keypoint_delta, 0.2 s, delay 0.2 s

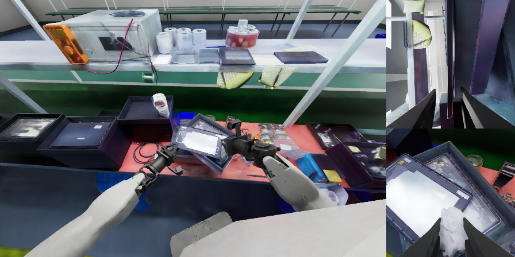R 140 481 315, -35 64 69, 92 11 37, 27. L -91 526 310, 57 9 81, -8 100 -5, 34. Base. Head -18 50. Camera 741, -1 78 63, 100 1 0

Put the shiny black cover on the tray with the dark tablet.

R542500479535507512485501489 L501501502501468503496535499
